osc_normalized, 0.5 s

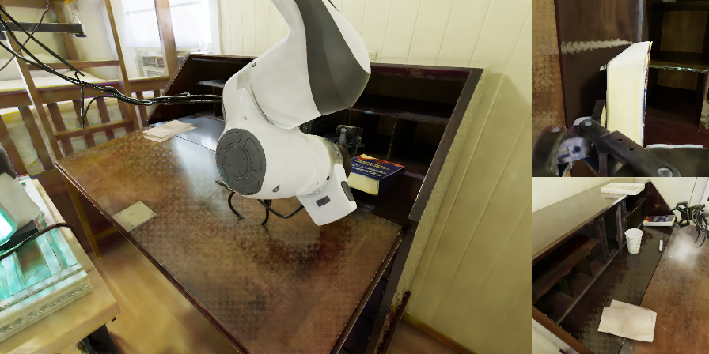R 541 -467 65, 93 3 -36, 36 3 93, 84. Camera 60 -665 299, 65 60 -47, 68 -73 0

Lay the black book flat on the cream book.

[0.095, -0.003, 0.017, -0.006, -0.001, 0.003, -1.00]
